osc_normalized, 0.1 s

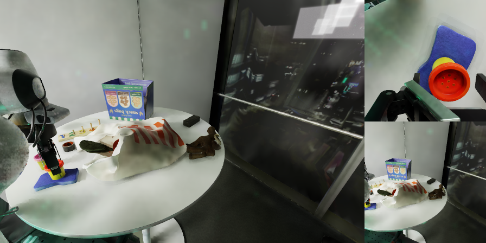R 232 209 57, 1 -1 -100, 38 92 0, 75. Camera 33 -321 426, 84 33 -43, 39 -92 4

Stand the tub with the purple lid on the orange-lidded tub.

[0.004, 0.018, 0.077, 0.000, 0.000, 0.000, -0.69]
